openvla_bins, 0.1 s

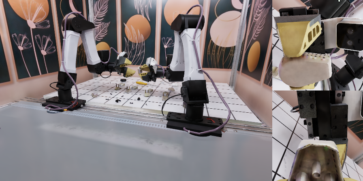R 29 -106 910, -94 -8 32, 23 -86 46, 36. L -26 -130 912, 94 8 -32, -25 -45 -86, 80. Camera 295, 0 -96 -28

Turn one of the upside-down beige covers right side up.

128 133 127 107 133 131 0 129 128 138 127 124 128 177
